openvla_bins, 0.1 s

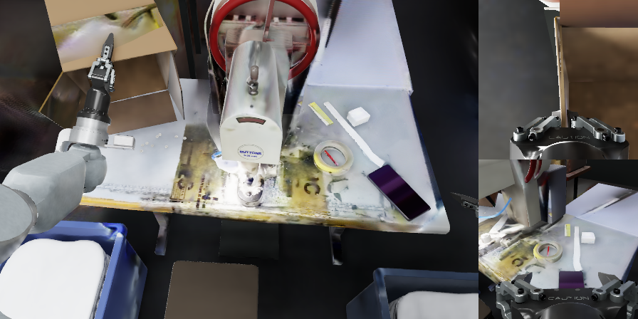R 481 49 727, -43 -28 86, 86 -42 29, 101. L -282 -267 757, 16 -98 11, -20 7 98, 9. Camera 860, 0 -56 -83

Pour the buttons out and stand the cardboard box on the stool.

128 128 128 128 128 128 255 126 129 120 115 132 125 0
